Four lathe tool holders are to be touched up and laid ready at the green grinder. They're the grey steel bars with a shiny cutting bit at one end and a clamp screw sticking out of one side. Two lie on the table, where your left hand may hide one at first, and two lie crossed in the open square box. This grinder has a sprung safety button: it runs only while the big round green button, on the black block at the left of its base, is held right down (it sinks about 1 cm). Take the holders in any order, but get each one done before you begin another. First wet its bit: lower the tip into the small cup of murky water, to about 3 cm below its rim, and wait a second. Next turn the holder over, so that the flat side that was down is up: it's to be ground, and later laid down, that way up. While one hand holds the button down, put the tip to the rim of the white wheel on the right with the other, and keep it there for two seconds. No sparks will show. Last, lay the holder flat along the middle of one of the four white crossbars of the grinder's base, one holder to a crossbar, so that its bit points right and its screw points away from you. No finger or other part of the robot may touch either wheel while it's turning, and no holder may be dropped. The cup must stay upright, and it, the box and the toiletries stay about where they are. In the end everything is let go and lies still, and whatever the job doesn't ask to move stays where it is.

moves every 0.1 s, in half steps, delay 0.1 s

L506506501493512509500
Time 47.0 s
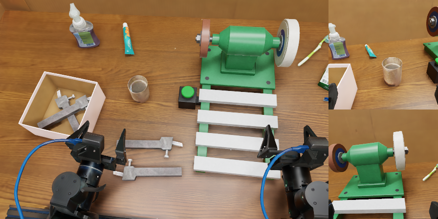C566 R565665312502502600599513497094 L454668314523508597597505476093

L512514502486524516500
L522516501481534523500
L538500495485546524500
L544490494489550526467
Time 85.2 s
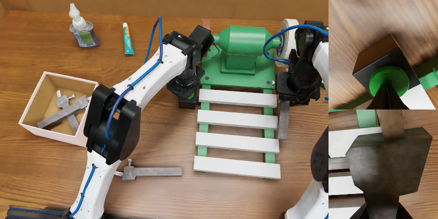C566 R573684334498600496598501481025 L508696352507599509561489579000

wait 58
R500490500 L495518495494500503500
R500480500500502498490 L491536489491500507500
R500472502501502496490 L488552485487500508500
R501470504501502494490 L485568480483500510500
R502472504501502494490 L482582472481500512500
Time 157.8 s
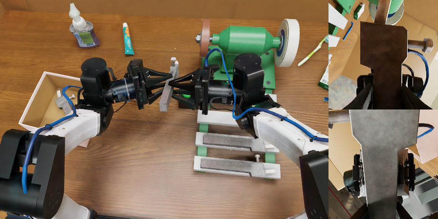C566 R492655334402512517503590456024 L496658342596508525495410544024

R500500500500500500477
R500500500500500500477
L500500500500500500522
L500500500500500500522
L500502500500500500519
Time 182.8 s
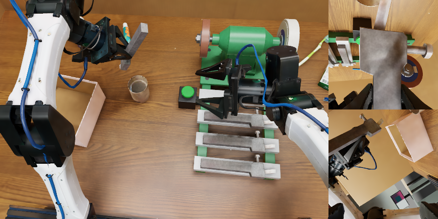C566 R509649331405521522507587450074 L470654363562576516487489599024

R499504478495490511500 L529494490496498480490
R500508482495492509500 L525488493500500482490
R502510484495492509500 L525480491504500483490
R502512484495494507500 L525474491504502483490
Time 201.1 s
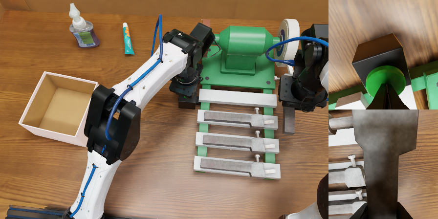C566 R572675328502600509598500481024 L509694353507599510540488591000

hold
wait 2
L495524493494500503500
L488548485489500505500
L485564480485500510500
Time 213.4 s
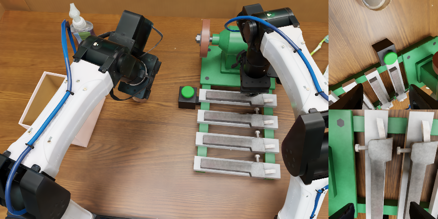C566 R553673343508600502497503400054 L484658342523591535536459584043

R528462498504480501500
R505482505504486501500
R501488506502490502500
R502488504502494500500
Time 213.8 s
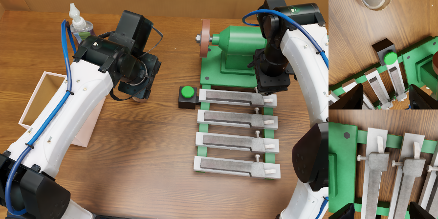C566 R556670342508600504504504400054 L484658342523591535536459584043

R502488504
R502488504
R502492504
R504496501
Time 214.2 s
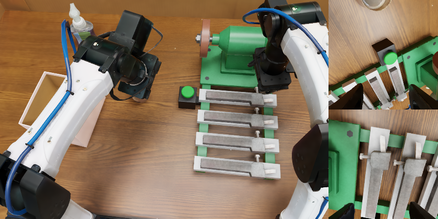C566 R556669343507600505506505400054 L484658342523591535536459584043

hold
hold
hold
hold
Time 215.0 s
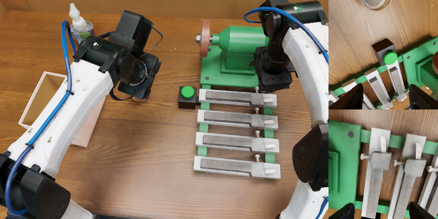C566 R557668343507600506506505400054 L484658342523591535536459584043

hold
hold
hold
hold
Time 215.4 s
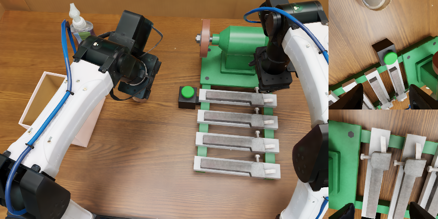C566 R557668343507600506506505400054 L484658342523591535536459584043

hold
hold
hold
hold
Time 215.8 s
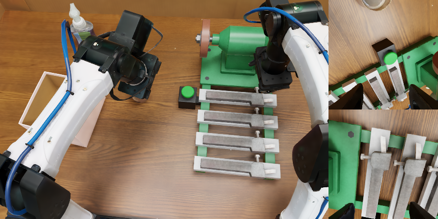C566 R557668343507600506506505400054 L484658342523591535536459584043

done
